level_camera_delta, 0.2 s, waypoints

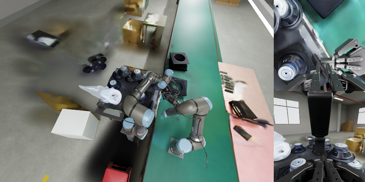R 306 1055 672, -68 0 74, 74 0 68, 2. L 296 1025 672, 0 100 0, 67 0 -74, 18. Camera 1304, 1 84 55, 100 -1 0

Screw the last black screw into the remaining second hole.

R501499501500500500498 L500504500500499500499
